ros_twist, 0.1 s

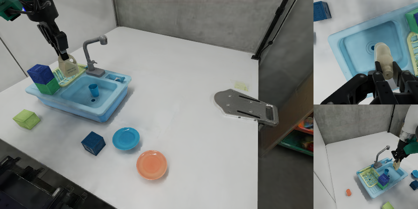R 523 137 278, 2 -1 -100, 29 96 0, 22. Camera 205 -344 543, 64 27 -72, 40 -91 2

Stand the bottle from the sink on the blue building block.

twist: {linear: {x: -0.017, y: 0.142, z: 0.032}, angular: {x: -0.01, y: -0.03, z: 0.02}}
gripper: {position: 0.000}
